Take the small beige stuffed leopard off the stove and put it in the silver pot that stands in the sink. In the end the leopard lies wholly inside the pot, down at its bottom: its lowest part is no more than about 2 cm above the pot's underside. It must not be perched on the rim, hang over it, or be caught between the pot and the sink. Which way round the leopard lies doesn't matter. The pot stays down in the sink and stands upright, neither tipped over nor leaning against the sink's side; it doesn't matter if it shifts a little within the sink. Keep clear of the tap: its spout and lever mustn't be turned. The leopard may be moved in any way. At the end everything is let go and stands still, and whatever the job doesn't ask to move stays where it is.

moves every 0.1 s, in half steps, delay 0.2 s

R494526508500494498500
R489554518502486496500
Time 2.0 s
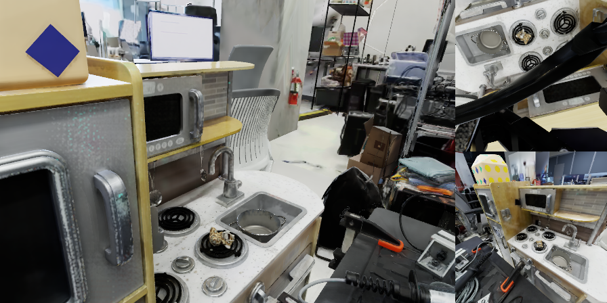C521 R523471366477596515422491438085e626408274

R479598533502476494500
R474632545504468494500
R470662555504462492500
R466678557504458490500
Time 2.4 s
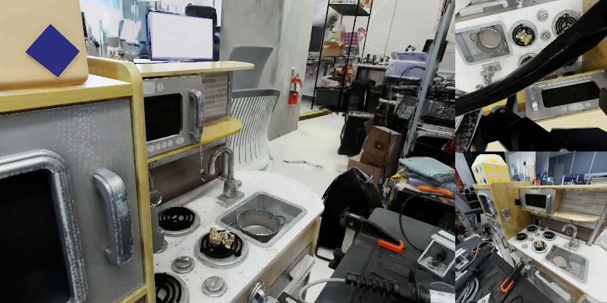C521 R522478368478597514426493433085e624407277

R462684557504456490500
R460684557504454490500
R460684555504454490500
R460684553504454492500
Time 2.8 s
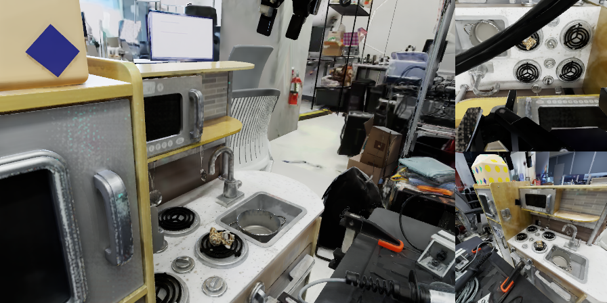C521 R518504376481597512440498420085e612406289

R460684551504454492500
R458684553504454492500
R456682556504454492500
R454684558506454492500
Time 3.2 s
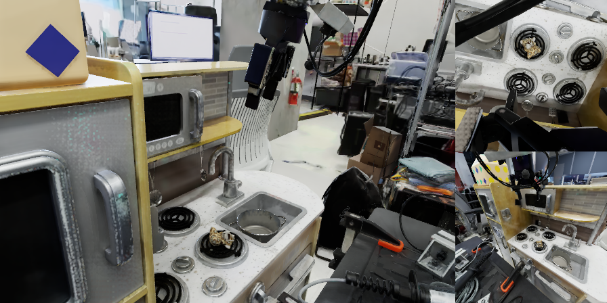C521 R514535383485598509463503407085e593410306

R454688556506454492500
R456690552506454492500
R458682545504458494500
R461670543504460494500
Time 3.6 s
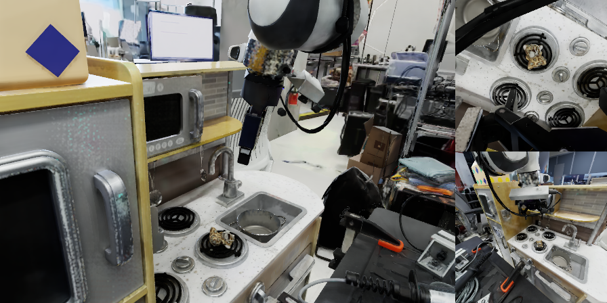C521 R510559388488599508482506402085e578419319

R465644539504466496500
R469620537504470496500
R473586531504476498500
R477560527504482500500
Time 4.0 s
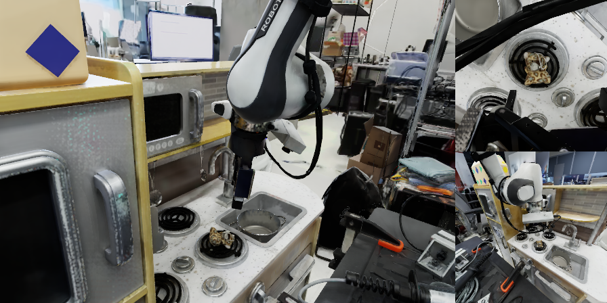C521 R507587392491599507503507400085e565436332

R483532521504488500500
R487512516504492502500
R490500514504494502500
R492494512502494502500
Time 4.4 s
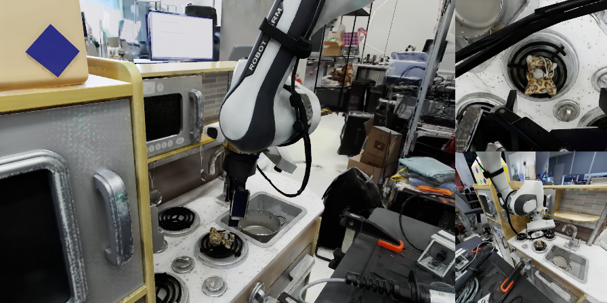C521 R505595393492599507508508401085e562443336

R494494510
R494496508
R496496506
R498498504
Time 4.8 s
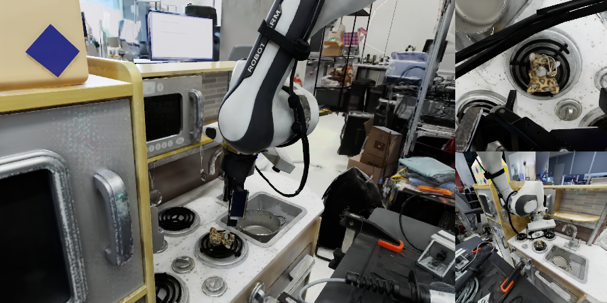C521 R504595394491599507510508401085e561444337

hold
hold
hold
hold
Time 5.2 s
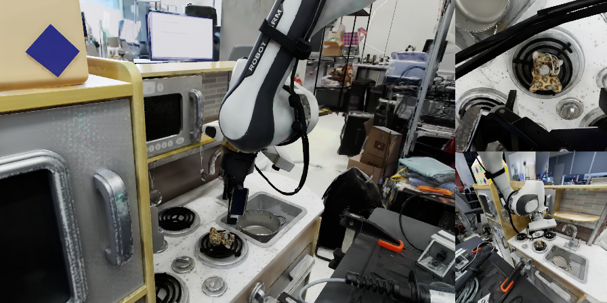C521 R504594395491599508511509401085e562444337

R498522502
R498542506
R494572508502498500500
R490594512502496500500
R488600514
R486598514
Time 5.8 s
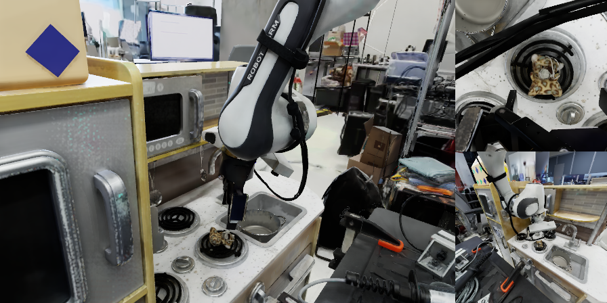C521 R504599395491599507512508401085e561448339

R486576514
R486556514
R488530512
R490512510
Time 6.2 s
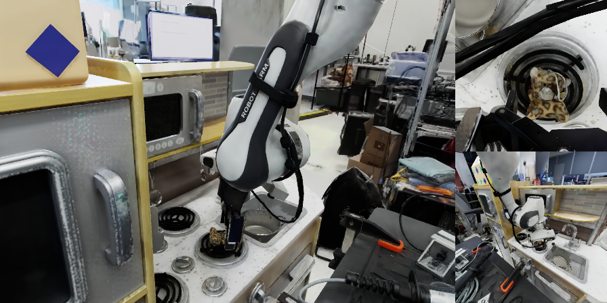C521 R503612396492599507513508401085e557458342

R492502508
R494498506
R498500504500500500460
R500500502500500500460
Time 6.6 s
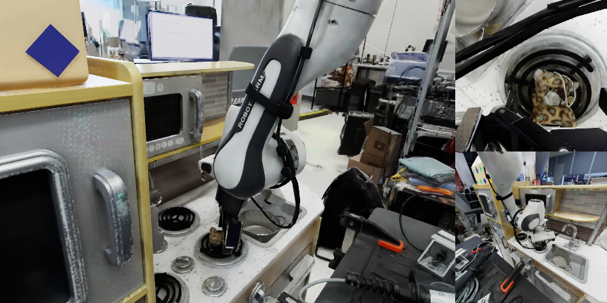C521 R502615397491599508513509401085e556461343

R502502500500500500460
R502502498500500500460
R500502498500500500460
R500500498500500500460
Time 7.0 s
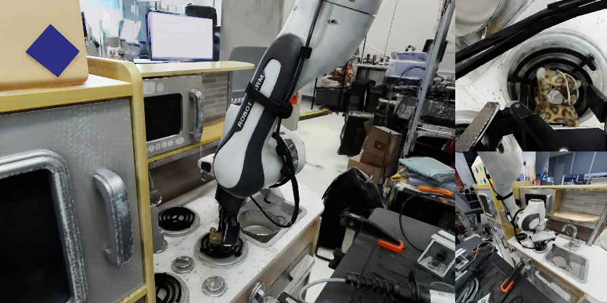C521 R502615397491599508513509401059e556461344

R500500500500500500460
R500500500500500500465
R500500500500500500474
R500500500500500500474
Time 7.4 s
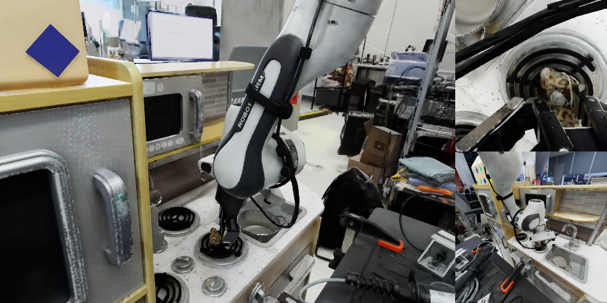C521 R502615397491599508513509401027e556461344

R500500500500500500474
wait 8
R504480502
R506462502
R523434515
R539408529
R568402550
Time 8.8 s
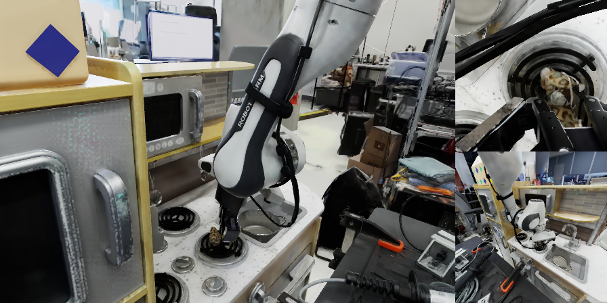C521 R502614398491599508513509401027e557460344

R590406561
R605428572494500496490
R609450576494500496490
R603480579494498496490
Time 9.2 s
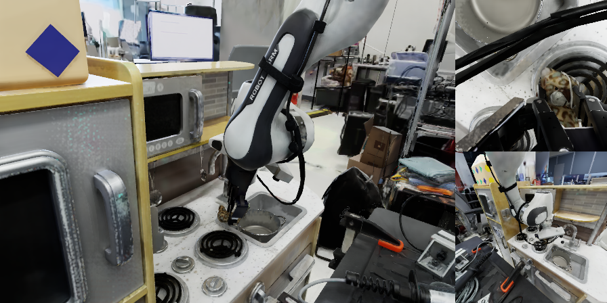C521 R508604409489599510513512401027e563455346

R593504579494498496490
R566528568
R542550559
R515558536
